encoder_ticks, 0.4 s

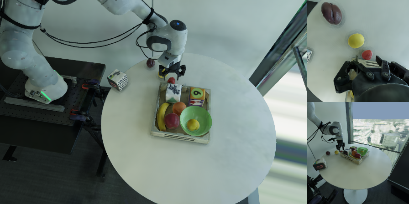R joints 34 41 -19 -102 17 139 87, 630 181 51, 0 -1 -100, 98 18 0, 71. Camera 638 -479 874, -8 51 -86, 99 17 1
2438,2509,1829,890,2245,3631,3036,71

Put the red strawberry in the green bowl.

2420,2552,1845,924,2259,3641,3023,72
